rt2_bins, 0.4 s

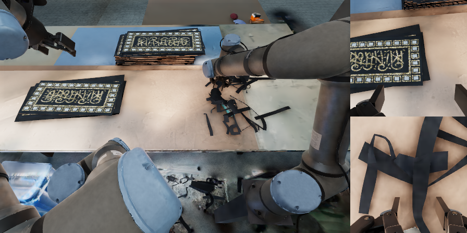R 619 -227 16, 0 1 -100, -42 -91 -1, 48. L 371 405 422, 48 2 -88, -3 -100 -4, 88. Camera -113 0 763, 56 3 -82, 3 -100 -1

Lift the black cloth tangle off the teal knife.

0 129 128 129 128 127 128 232 128 128 128 128 128 128 0
